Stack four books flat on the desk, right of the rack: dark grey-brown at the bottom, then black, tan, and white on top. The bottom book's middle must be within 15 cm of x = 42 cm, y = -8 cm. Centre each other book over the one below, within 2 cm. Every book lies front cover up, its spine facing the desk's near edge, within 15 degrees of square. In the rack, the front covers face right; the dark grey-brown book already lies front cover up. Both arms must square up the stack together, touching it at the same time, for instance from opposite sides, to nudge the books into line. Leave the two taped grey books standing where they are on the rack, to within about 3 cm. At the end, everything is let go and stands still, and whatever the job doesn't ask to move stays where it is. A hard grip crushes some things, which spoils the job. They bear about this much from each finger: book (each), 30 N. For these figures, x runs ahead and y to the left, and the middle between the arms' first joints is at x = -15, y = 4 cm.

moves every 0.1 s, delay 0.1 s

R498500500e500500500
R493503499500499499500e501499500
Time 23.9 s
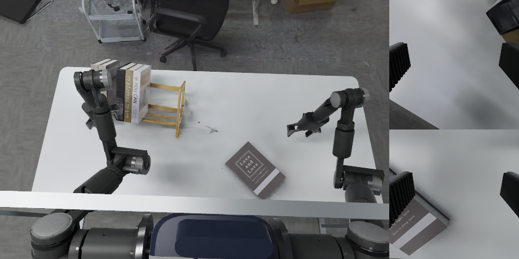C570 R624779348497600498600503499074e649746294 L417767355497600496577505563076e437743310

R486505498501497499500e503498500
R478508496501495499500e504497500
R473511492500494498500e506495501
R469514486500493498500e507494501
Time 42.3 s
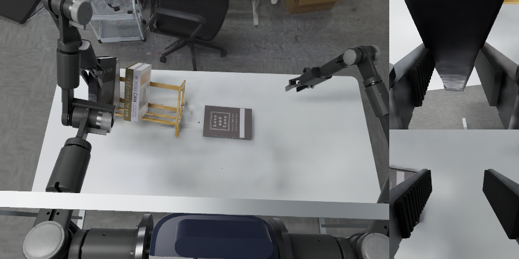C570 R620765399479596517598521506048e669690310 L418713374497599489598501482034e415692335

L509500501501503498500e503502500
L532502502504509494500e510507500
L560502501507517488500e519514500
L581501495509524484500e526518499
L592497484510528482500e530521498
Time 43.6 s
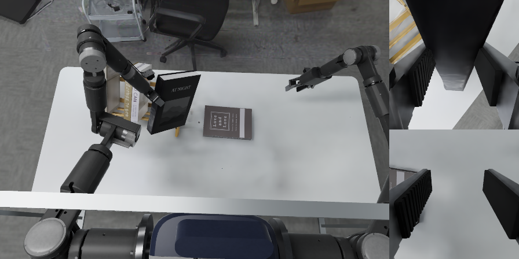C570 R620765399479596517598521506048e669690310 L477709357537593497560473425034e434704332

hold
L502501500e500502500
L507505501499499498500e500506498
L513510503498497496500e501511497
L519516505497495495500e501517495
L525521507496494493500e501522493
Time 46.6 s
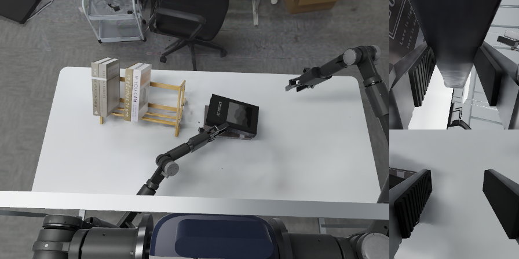C570 R620765399479596517598521506048e669690310 L547788361581522554514403518034e438775243

L498508483498493494500e502499469
L498505484499494495500e502498474
L498504487498495496500e502498479
L499503490499497497500e501498485
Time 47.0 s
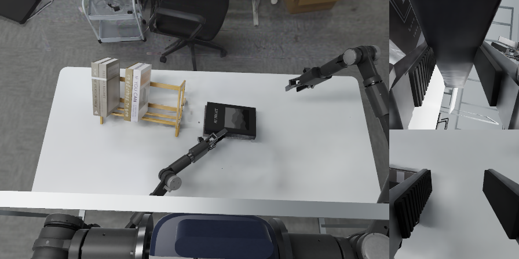C570 R620765399479596517598521506048e669690310 L545791354577516562503402521034e439775231

L500501494e501499491
L500501498e500500496
hold
hold
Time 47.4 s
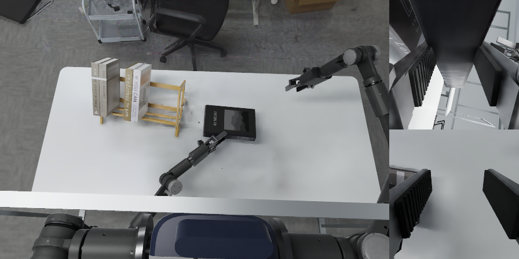C570 R620765399479596517598521506048e669690310 L545791353576515563502402522034e439774228

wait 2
L500505499500499499500
L500511499
L500516498499499500500
L499514498
L500509499e491502504
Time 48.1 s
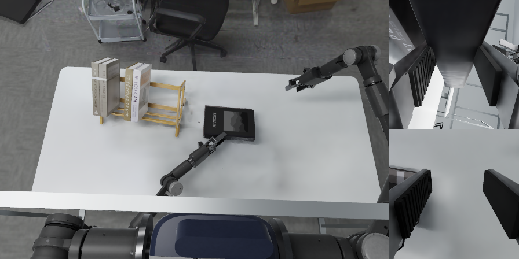C570 R620765399479596517598521506048e669690310 L545795353575515564500402522034e437775229

L500507499
L501503499501500500514
L500501500500500500509
L500501500500500500507
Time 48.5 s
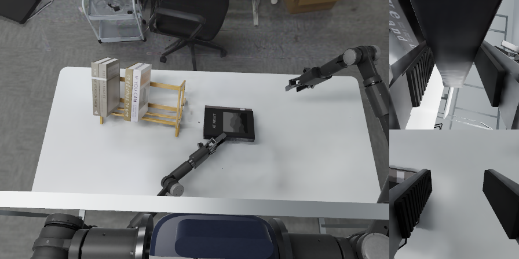C570 R620765399479596517598521506048e669690310 L545797352575514565500402522039e435775230

hold
hold
hold
L504503503498501507532
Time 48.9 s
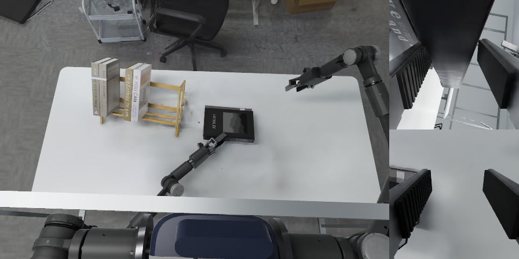C570 R620765399479596517598521506048e669690310 L545797352575514565499402522043e437775230

L507507505496503513532
L509503508496502513523e534492503
L510505508496502513506e525495510
L508502505498502509500
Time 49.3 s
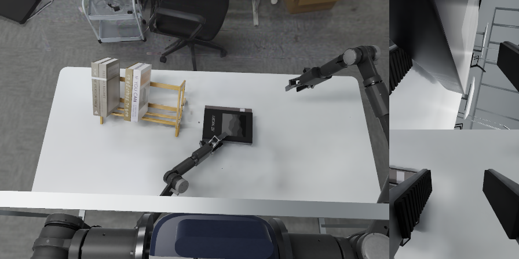C570 R620765399479596517598521506048e669690310 L548802354573532560519405527073e447773229

L506503504498501508500
L505511502497502511500
L506507501499503509500e494503519
L503501496500501504500e488504508
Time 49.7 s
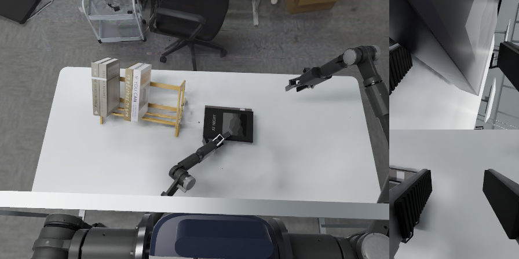C570 R620765399479596517598521506048e669690310 L550804355569544557533410529073e451772234

L500500489
L500501484
L500501484e485504493
L500501484e480505497
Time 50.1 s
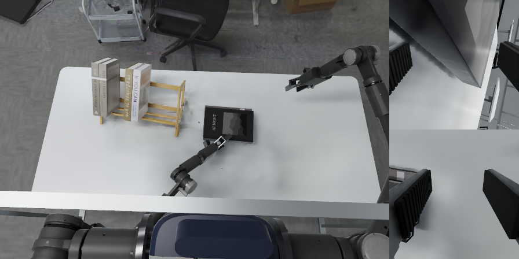C570 R620765399479596517598521506048e669690310 L550804351568545557534411530073e448773234

L499502484
L499502484
L500502487e486503497
L501496494494502503500e483505526
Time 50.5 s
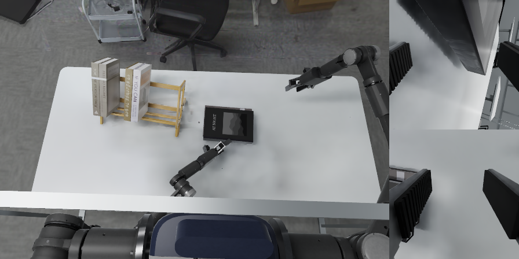C570 R620765399479596517598521506048e669690310 L550805344568546557534411530073e442774235

L500492501490506508500
L500485509489506509500
L499486511489505510500
L497485511489505510500e498489572
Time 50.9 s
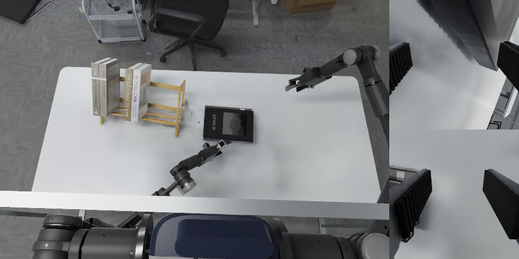C570 R620765399479596517598521506048e669690310 L548804344564563544548422541073e440774249

L493485510488505510500e493484577
L483484511489506511500
L481481509487506509500
L478477506486506507500e492472561
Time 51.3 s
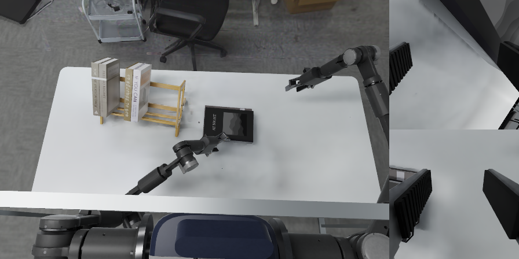C570 R620765399479596517598521506048e669690310 L544800345556579524563440550073e441768276

L475475504486506507500e485469561
L468474504487506508500
L468472502487505506500
L468470500487505505500e483466544
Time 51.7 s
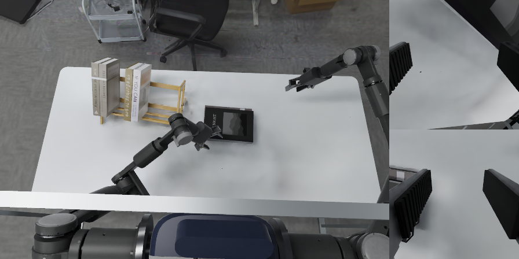C570 R620765399479596517598521506048e669690310 L532791343547588500574461555073e439756297

L468469498486505505500e478463545
L461468500488505507500
L464466499488505507500
L481479500493503503500e492477520
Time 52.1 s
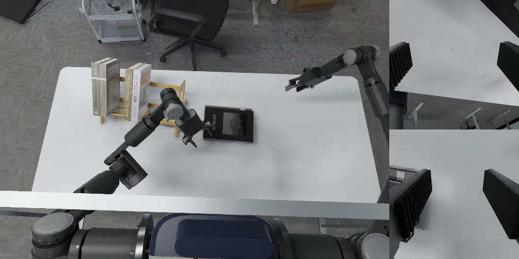C570 R620765399479596517598521506048e669690310 L516777340536590475582482554073e434743312

L496492504e492490509
L497501502
hold
hold
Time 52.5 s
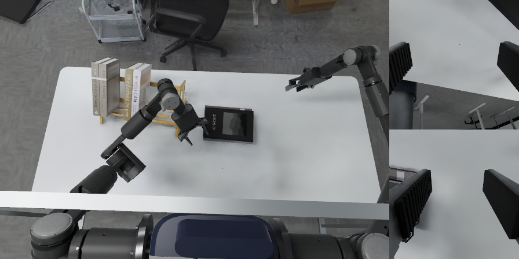C570 R620765399479596517598521506048e669690310 L515775341537589473582482554073e432738317

hold
L497500502501501501500e499498501
L488500509503503501500e493495504
L476499518506507502500e485491508
L463498527509510504500e479486511
L453495534511512505500e473482513
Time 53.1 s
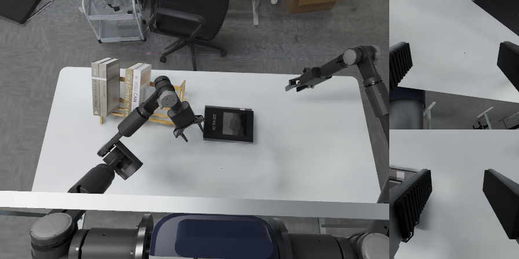C570 R620765399479596517598521506048e669690310 L508775347533592477587481546073e429736319

L445492538512513506500e467478514
L438487541513514507500e464475513
L432482541513515507500e462472512
L430478540512515508500e461469510
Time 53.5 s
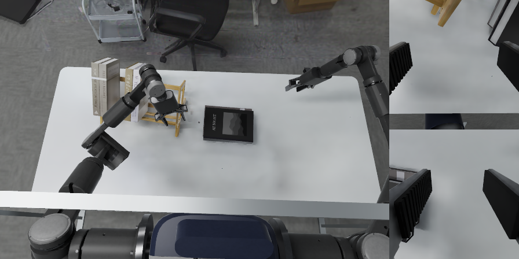C570 R620765399479596517598521506048e669690310 L482770365520597489597482518073e414725325

L429475538510515509500e462467509
L432472533509514508500e464467506
L436471529508512508500e466470503
L443473523507511507500e471473501
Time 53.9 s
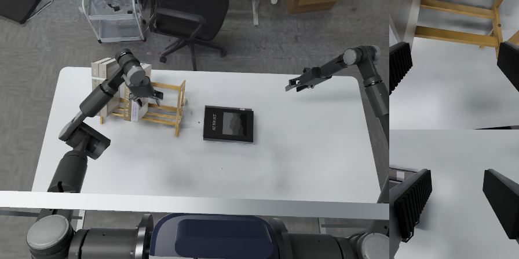C570 R620765399479596517598521506048e669690310 L458761378509600499600491496073e402714328

L453476518505509506500e476477500
L464482512504506505500e482483499
L479489507502503503500e489490499
L491495503e496496500
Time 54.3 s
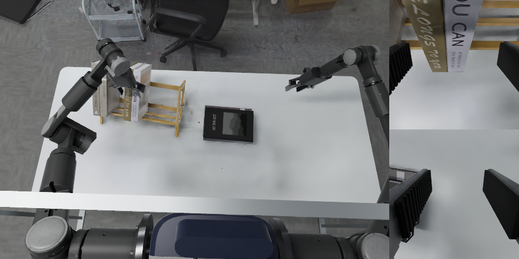C570 R620765399479596517598521506048e669690310 L440752385501600505599500483073e393706328

L498498501
hold
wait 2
L500504504e503503500
L501511512500501500500e511509501
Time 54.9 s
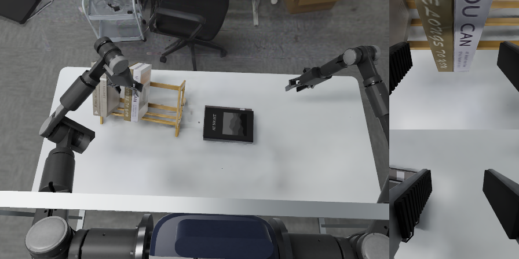C570 R620765399479596517598521506048e669690310 L440752385500600505598501483074e393706328

L502513513e513509502
L504508505e507506501
L502502501
hold
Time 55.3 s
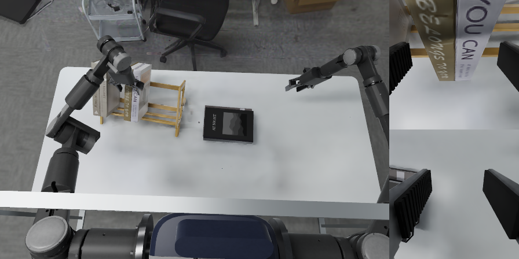C570 R620765399479596517598521506048e669690310 L440755389500600505598501482074e396708329

hold
hold
L501505504
L502509508
L502510510
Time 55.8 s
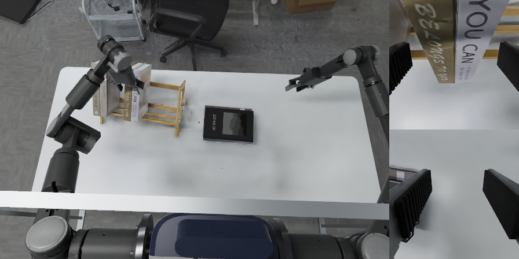C570 R620765399479596517598521506048e669690310 L441757390501600505598500482074e396708329

L502509510
L501509510
L502510510
L502508508e510505501
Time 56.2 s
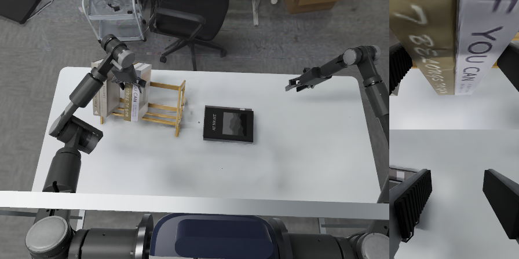C570 R620765399479596517598521506048e669690310 L441761394501600505598500482074e399708329

L501503503500500500495e507506500
L502501500500500499495
L500501500500500500495
L500500500500500500491
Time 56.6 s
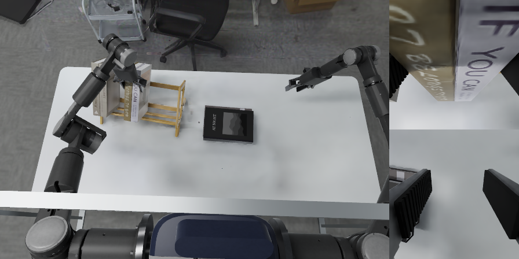C570 R620765399479596517598521506048e669690310 L442762396501600505598500482069e401709330

L500500500500500500491
L500500500500500500493
hold
hold
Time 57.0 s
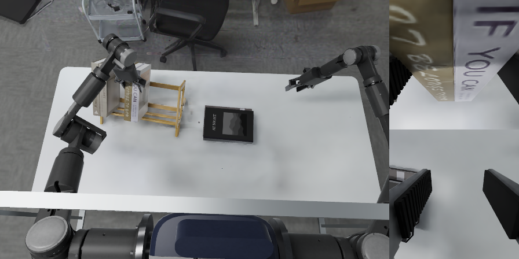C570 R620765399479596517598521506048e669690310 L442762396501600505598500482063e401708330

hold
L500484499500500500506
L500467497
L502458495501500499500
L504457493501499498500
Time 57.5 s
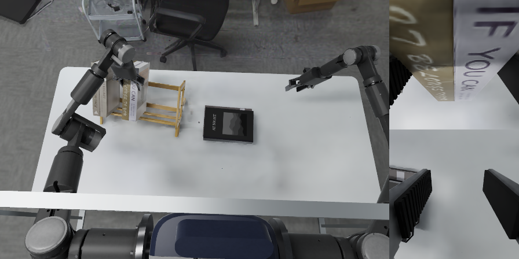C570 R620765399479596517598521506048e669690310 L441754394500600504598500482063e401705331

L506460488501499497500
L508463485500500496500e508495503
L509466483500500496500e511498503
L514469481499500496500
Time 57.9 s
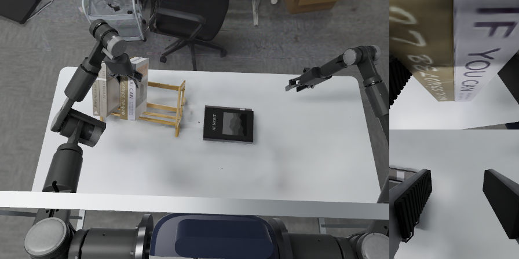C570 R620765399479596517598521506048e669690310 L443739388505600504598496483063e402701332

L514471479499502496500
L515472479500502496500
L517475480500501495500
L519477481500501493500e516504502
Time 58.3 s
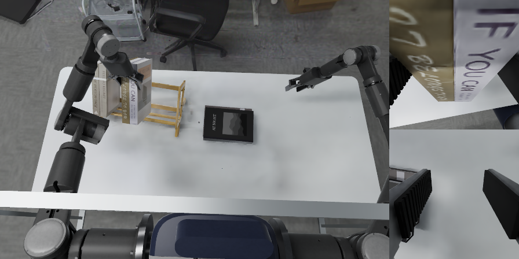C570 R620765399479596517598521506048e669690310 L449727379510599502598490482063e406699333

L520478481501502491500e517507501
L523479481501502490500
L522480483501501490500
L523481484502502490500
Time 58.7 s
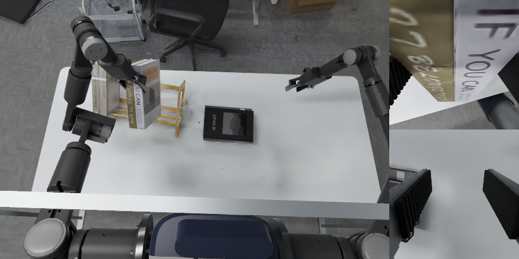C570 R620765399479596517598521506048e669690310 L457718371523597502596478480063e411701333

L523482485502502489500
L522482485502502488500
L513490492502501493500
L504498498
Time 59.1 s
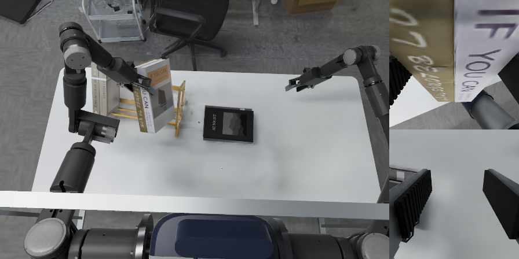C570 R620765399479596517598521506048e669690310 L465711365537593503591465477064e415703333

hold
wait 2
L502501500e500501500
L507504501499500498500e501504499
L513509503499501496500e502510497
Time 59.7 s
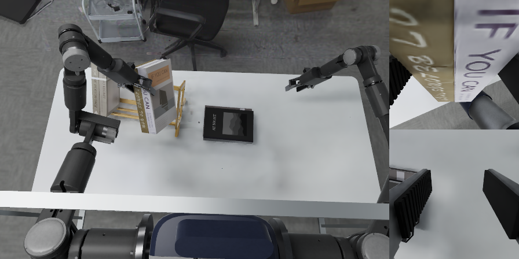C570 R620765399479596517598521506048e669690310 L467711364539592504590463477064e415705332

L520515504499501495500e502516496
L527521504498501493500e503521494
L532526504498501492500e504526492
L536529505498500491500e504530490
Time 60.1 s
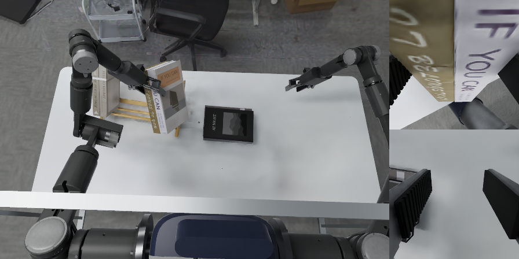C570 R620765399479596517598521506048e669690310 L478718366548587501585453477064e416713330

L541532504498500489500e505533487
L545535503498500488500e506536484
L547537502497500487500e506538481
L548538501497499487500e507539478
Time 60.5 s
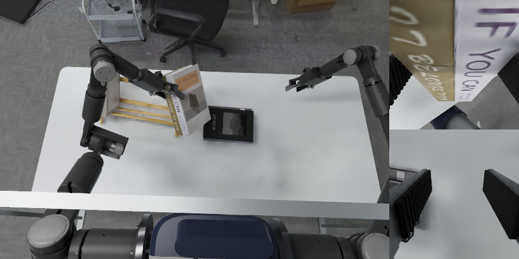C570 R620765399479596517598521506048e669690310 L497731368564577499575438478064e418727323

L549540500498498486500e507541474
L550540498498498485500e507543470
L549540497498497485500e508542467
L548539495498495485500e509541463
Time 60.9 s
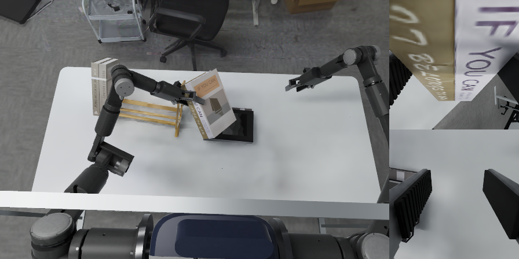C570 R620765399479596517598521506048e669690310 L516744369577563501562424482064e421741314

L546538493498494485500e508541459
L542537491498493485500e508538456
L539536490499492485500e508536453
L535534488499492486500e509533451
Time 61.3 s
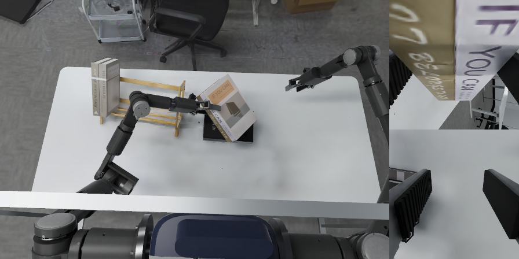C570 R620765399479596517598521506048e669690310 L535757368589544509545411488064e423757297

L531532487499491487500e509529450
L527529487499489487500e509526448
L522528484499489488500e508523446
L517527483499488489500e508519446
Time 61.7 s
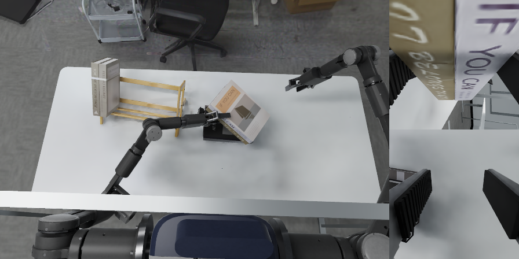C570 R620765399479596517598521506048e669690310 L547768364594525523528404493064e426769277

L512524483499488489500e508516447
L508522482499488490500e508512448
L504521483498487492500e508509450
L502519482498487493500e508506452
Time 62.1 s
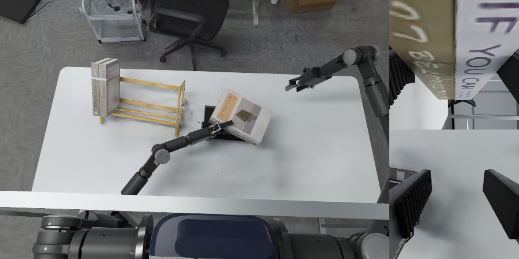C570 R620765399479596517598521506048e669690310 L551777359591511541513401497064e429775256

L499516481499488494500e507503455
L496515482499489495500e506501458
L494513483499489495500e506499462
L493511484499490496500e505498466
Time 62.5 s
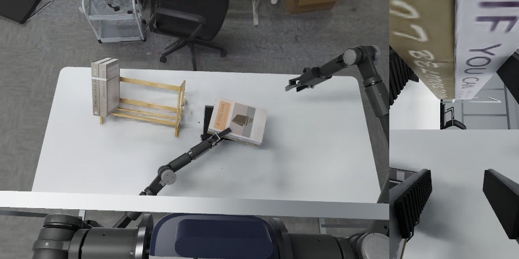C570 R620765399479596517598521506048e669690310 L549782353582504557505400499064e431776239

L493510485498492497500e505497471
L494508488498493498500e504497476
L495505491499494498500e503497481
L497504492500496499500e502498486
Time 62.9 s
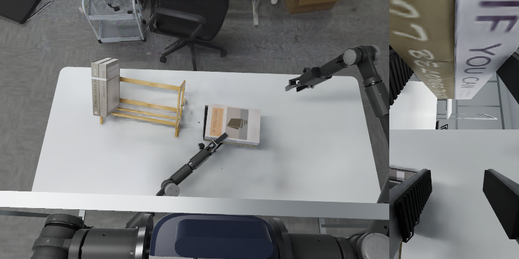C570 R620765399479596517598521506048e669690310 L546785349575501567501400501064e432775227

L497503495e501499491
L499501498e501499496
hold
hold
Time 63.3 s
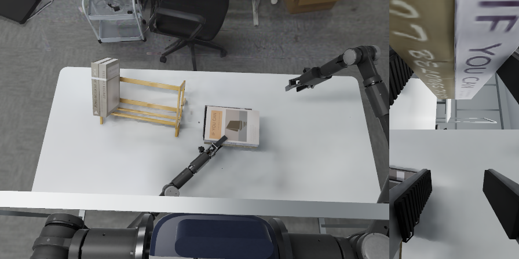C570 R620765399479596517598521506048e669690310 L545786347573501568500400501064e433775225

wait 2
L501507500500499500500e494502506
L499522501499498500500e477505521
L498527500e473506526
L497516502e484503516
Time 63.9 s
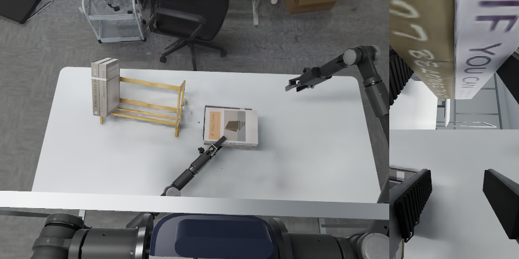C570 R620765399479596517598521506048e669690310 L545791347571501570499400503064e429776228

L500504500
hold
hold
hold
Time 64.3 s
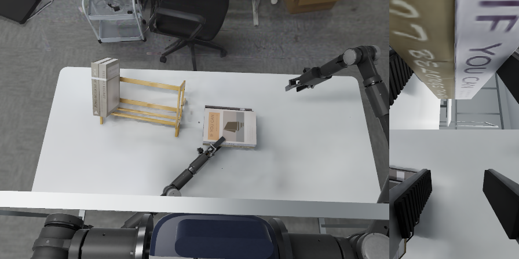C570 R620765399479596517598521506048e669690310 L544793348571501570500400502064e426776231

L500500500500500500514
L500500500500500500511
L500500500500500500510
hold
hold
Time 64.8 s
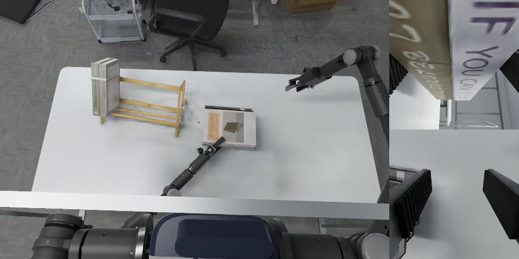C570 R620765399479596517598521506048e668691310 L544793348571501570500400502072e426776231

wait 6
R492507504e493503504
R470525513501502500500e477512512
R442548519501503500500e457524520
R416568517501503501500e439534523
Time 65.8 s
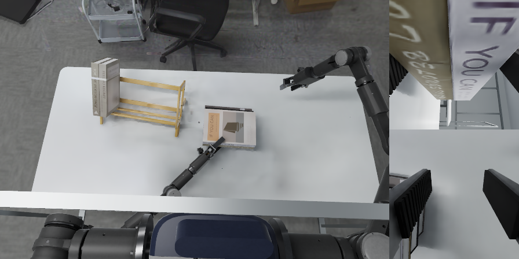C570 R612772404479596520598521504048e662694313 L544793348571501570500400502072e426776231

R397577510502503502500e428540520
R390577499502501502500e424541513
R394568488501500503500e427537505
R410553482501500503500e440529499
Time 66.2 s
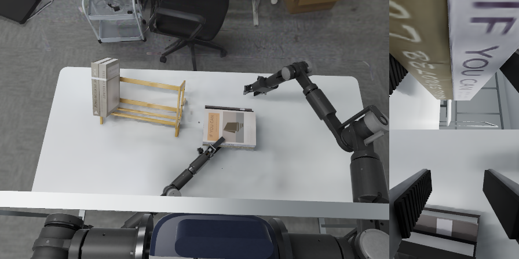C570 R574801410478594525597523499048e637708321 L544793348571501570500400502072e426776231

R442532485e462518497
R475513491e484507498
R493503497
hold
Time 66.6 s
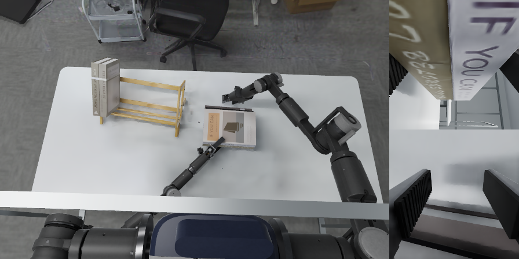C570 R554813406476594525597525500048e621715321 L544793348571501570500400502072e426776231

hold
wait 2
L500502499
L500503498
L501502492500501500500
